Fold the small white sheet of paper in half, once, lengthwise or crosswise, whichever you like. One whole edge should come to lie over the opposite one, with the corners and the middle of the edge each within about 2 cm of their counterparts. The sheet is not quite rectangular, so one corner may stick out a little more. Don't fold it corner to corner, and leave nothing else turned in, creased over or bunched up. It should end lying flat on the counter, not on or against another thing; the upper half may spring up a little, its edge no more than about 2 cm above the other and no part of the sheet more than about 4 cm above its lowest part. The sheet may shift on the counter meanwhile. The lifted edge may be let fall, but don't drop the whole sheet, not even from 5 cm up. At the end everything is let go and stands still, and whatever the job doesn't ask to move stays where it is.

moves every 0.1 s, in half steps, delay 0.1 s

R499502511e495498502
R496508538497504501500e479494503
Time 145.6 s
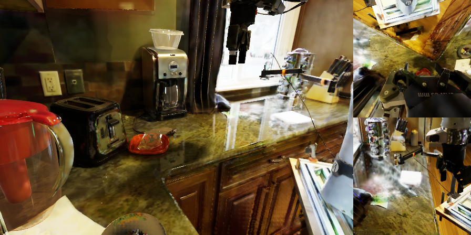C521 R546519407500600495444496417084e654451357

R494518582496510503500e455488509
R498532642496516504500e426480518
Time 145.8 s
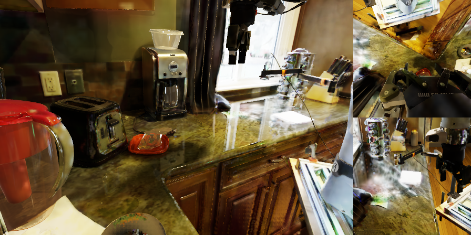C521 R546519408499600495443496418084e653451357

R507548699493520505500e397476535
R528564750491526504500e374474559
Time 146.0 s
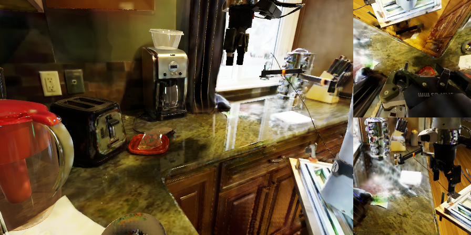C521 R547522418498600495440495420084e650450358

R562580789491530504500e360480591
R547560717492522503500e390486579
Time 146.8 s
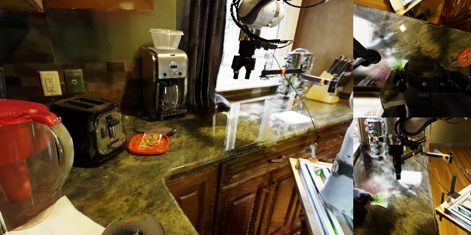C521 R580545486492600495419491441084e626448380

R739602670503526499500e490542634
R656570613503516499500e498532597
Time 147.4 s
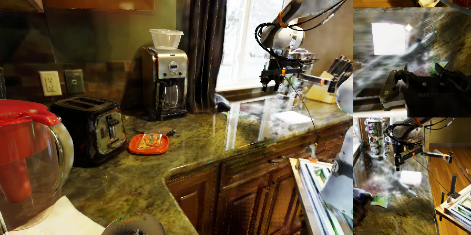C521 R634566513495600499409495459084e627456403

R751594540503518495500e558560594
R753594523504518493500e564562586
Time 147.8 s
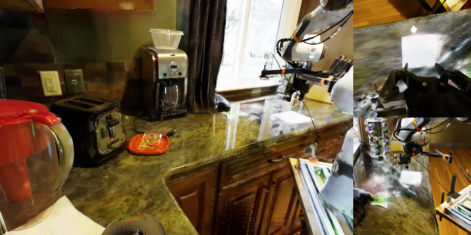C521 R677582515499600499405499470084e637464416

R581532516e528532534
R526508524
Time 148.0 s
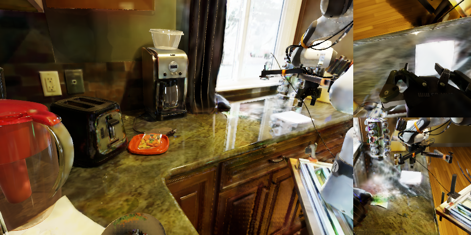C521 R686586514500600499404500472084e639466418

R501496525
R495492522
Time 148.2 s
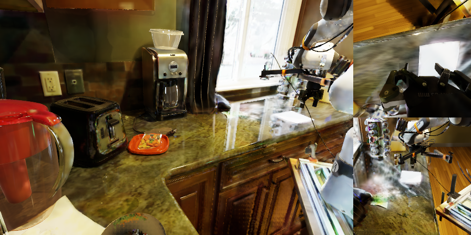C521 R688587515501600499404500472084e640467420

R498494517
R499496515
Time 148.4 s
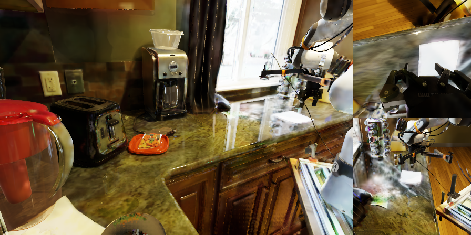C521 R688586515501600500404500472084e640467420

R501498512
R501502507
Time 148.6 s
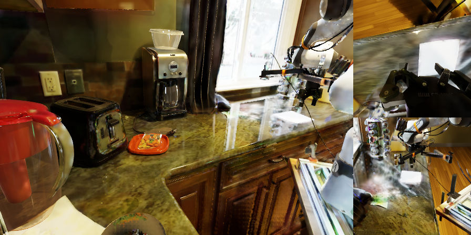C521 R687586516500600500404500471084e640467420

R501504503
hold
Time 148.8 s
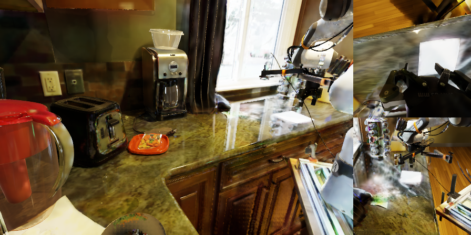C521 R687586517500600501404500471084e640467420

hold
hold
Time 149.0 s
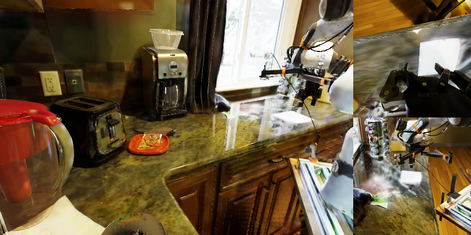C521 R687586517500600501404500471084e640468420

hold
hold
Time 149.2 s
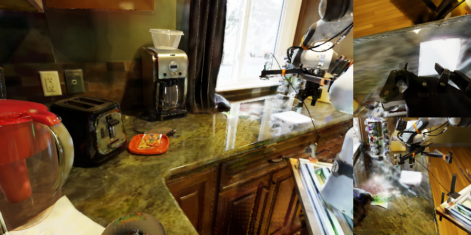C521 R688586517500600501404500471084e640468420

R497518510500500500461
R495534518500500500461
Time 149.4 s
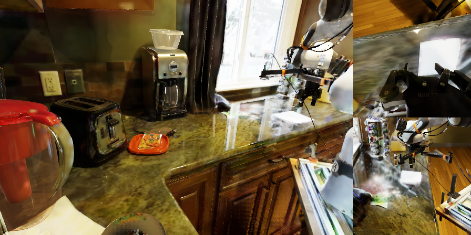C521 R687586517500600501404500471083e640468421

R495544524500500500464
R498548521500500500473
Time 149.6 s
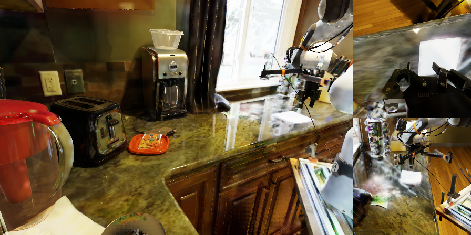C521 R687588518500600500404500471068e640469422

R503546517501500498482
R505534512501500498491
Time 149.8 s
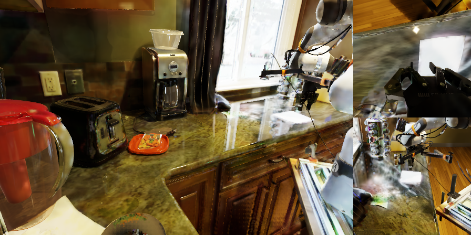C521 R686592519499600499404499471051e640471424

R505526507
R505520507
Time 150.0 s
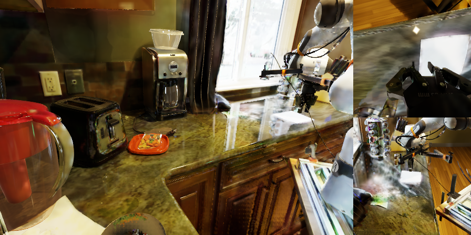C521 R686595519500600499404499471046e641472425

R504512506
R504512506
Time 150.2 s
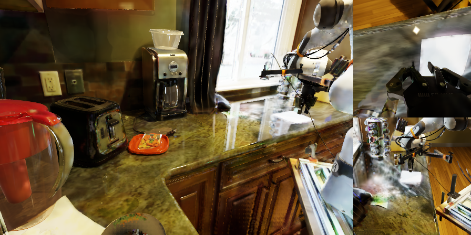C521 R686596519500600499404499471046e641473426

R504512506
R504516506
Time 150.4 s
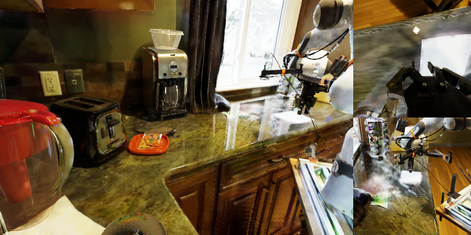C521 R686597519500600499404499471046e641473426

R504518506
R504516506503500499460
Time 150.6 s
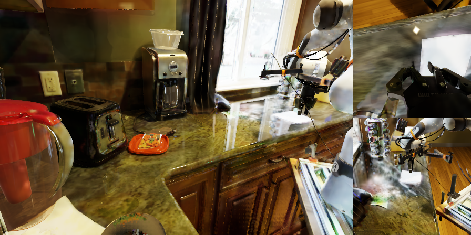C521 R686598519500600499404499471046e641474427

R504514506503500499460
R504514504503500499460
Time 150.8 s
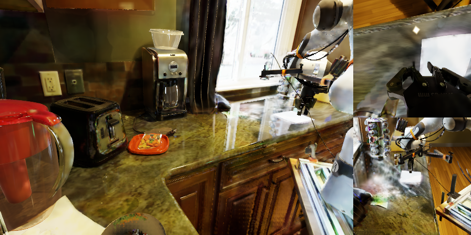C521 R686598519499600499404499471038e641474427

R506516501503500499466
R508518497501500498475
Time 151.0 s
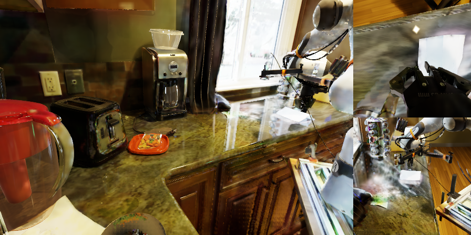C521 R686597520499600500404499470021e641474427

R507520495501500498483
R500522496499500497491
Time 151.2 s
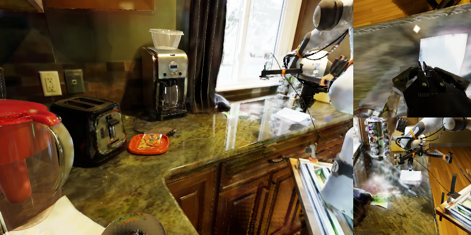C521 R687597520500600500404500471008e641474427

R498520495499500497491
R498520495501500498491
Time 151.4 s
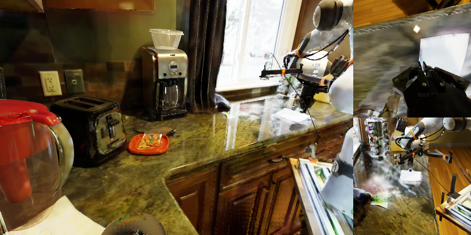C521 R687597520500600500404500471008e641474427

R498520495
R498520495
R498518495
R498518495
R498518495
R491480491502500492491
R484440487505500487491
